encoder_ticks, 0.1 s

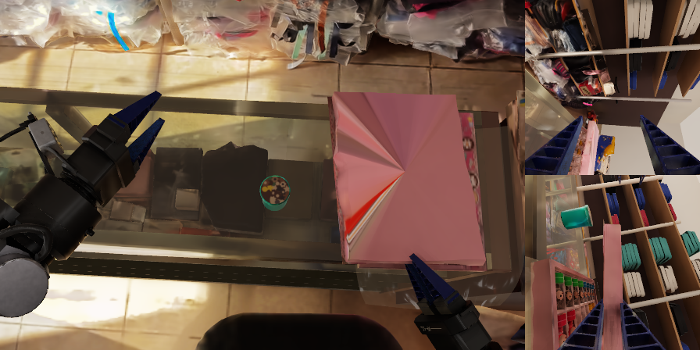R joints 50 -17 -12 -124 38 -55 -110, 229 -219 87, 81 58 9, 1 -17 98, 20. L joints 71 114 56 -144 134 -33 47, 424 152 216, 84 -52 -17, 12 -13 98, 71. Camera 149 -5 855, 27 1 -96, 0 -100 -1
2615,1850,1910,632,2476,1421,801,20,2861,3343,2687,406,3578,1676,2583,71

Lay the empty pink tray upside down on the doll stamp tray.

2637,1834,1915,645,2450,1428,743,10,2861,3343,2687,406,3578,1676,2583,72
